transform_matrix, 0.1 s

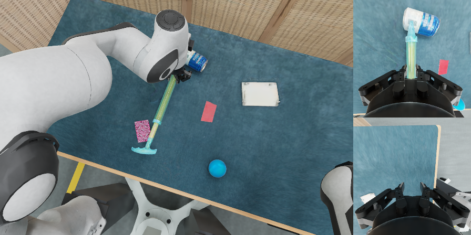R 329 -494 197, -1 -1 -100, -100 5 1, 48. L 569 59 112, -2 -1 -100, -7 -100 1, 23. Camera 244 -45 905, 23 6 -97, 27 -96 0
right matrix: -0.052 -0.999 -0.014 0.329 -0.999 0.052 -0.009 -0.494 0.010 0.014 -1.000 0.197; gripper: 0.048
left matrix: 0.998 -0.067 -0.020 0.569 -0.067 -0.998 -0.012 0.059 -0.019 0.013 -1.000 0.112; gripper: 0.023

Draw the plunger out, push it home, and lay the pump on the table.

right matrix: -0.027 -1.000 -0.008 0.298 -1.000 0.027 -0.001 -0.515 0.001 0.008 -1.000 0.202
left matrix: 0.973 -0.229 -0.003 0.556 -0.229 -0.973 -0.005 0.055 -0.002 0.005 -1.000 0.114; gripper: 0.000
